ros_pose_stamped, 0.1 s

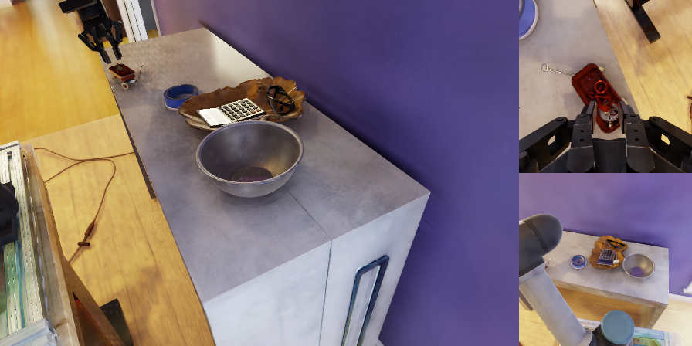R 350 570 81, 6 -38 -92, -88 41 -22, 27. Camera 223 -538 440, 37 67 -64, 85 -52 -6
pose: {position: {x: 0.3502, y: 0.5699, z: 0.0808}, orientation: {x: 0.512, y: -0.836, z: 0.180, w: 0.075}}
gripper: {position: 0.0267}

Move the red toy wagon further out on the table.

pose: {position: {x: 0.3573, y: 0.5528, z: 0.0921}, orientation: {x: 0.665, y: -0.741, z: 0.083, w: 0.034}}
gripper: {position: 0.0626}
